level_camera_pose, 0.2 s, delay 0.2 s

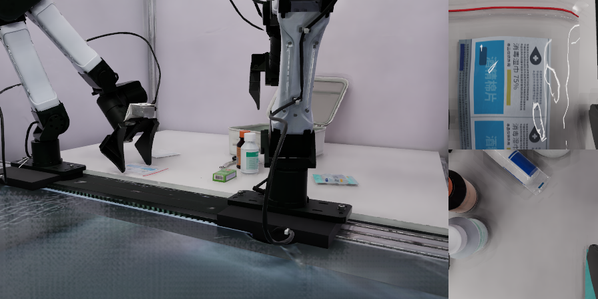R 133 54 888, 7 63 77, 100 0 -9, 85. L -226 215 927, 58 72 -39, -54 -3 -84, 85. Camera 237, 0 19 98, 100 0 0
R533514472507563577600500491085 L443554482558572461446497416085

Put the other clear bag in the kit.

R533514472507563577600500491086 L444556482559571462446500416086
